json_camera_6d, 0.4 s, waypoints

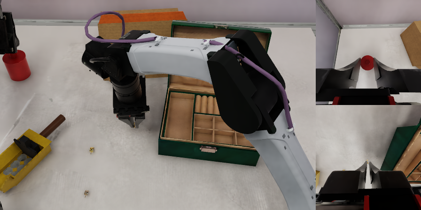R -58 40 857, 4 37 93, 100 -8 -1, 7. L -399 -173 937, 3 -41 91, 100 3 -2, 39. Camera 699, 1 -67 -74
{"right": {"position": [-0.058, 0.040, 0.857], "rotation": [-0.069, -0.925, 0.373, 0.997, -0.080, -0.013], "gripper": 0.007}, "left": {"position": [-0.399, -0.173, 0.937], "rotation": [0.023, -0.912, -0.410, 0.999, 0.032, -0.016], "gripper": 0.039}}

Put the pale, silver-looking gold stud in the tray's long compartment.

{"right": {"position": [0.004, -0.017, 0.794], "rotation": [0.092, -0.958, 0.271, 0.996, 0.083, -0.046], "gripper": 0.000}, "left": {"position": [-0.399, -0.173, 0.936], "rotation": [0.023, -0.911, -0.411, 0.999, 0.033, -0.016], "gripper": 0.040}}
